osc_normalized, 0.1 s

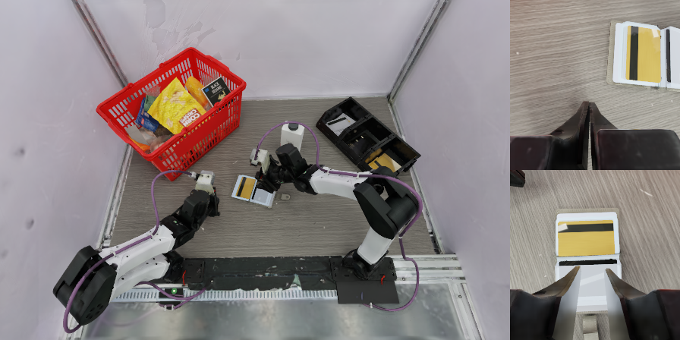R 291 17 71, 28 77 -57, 94 -33 1, 28. L 237 173 52, 82 -24 -53, -20 -97 14, 0. Camera -171 10 952, 50 2 -86, -1 -100 -3

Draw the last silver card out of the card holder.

[-0.008, -0.038, -0.018, 0.006, -0.005, 0.000, 0.36, -0.001, 0.000, -0.003, 0.000, 0.000, 0.000, 1.00]
